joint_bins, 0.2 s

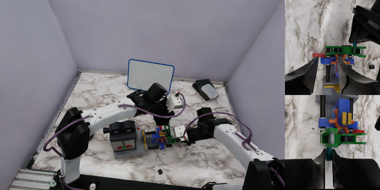R joints 8 81 48 -49 -50 -99, 234 -163 98, -2 76 -64, 93 25 26, 11. L joints -47 110 92 -26 25 16, 304 -100 164, 15 -75 -65, -96 -26 8, 40. Camera -77 5 810, 63 4 -78, 9 -100 3

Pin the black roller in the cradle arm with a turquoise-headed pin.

128 128 128 129 128 129 0 134 143 132 133 151 115 102
